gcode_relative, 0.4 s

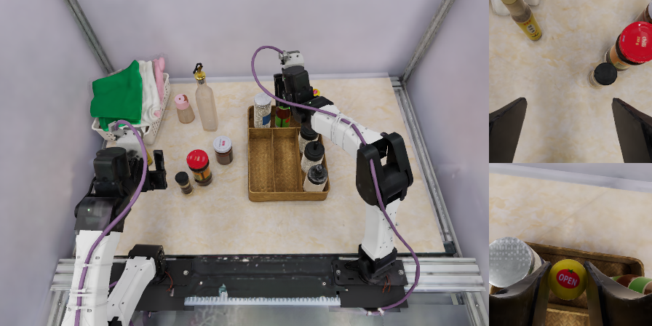R 529 -85 183, 89 13 -44, 15 -99 1, 33. L 217 305 230, 82 1 -58, 0 -100 -1, 88. Camera -175 13 952, 50 4 -87, 1 -100 -4

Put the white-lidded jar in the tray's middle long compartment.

T1 G91 G1 X2.0 Y0.4 Z2.5 A0.2 B-0.8 C-0.1 S88.3
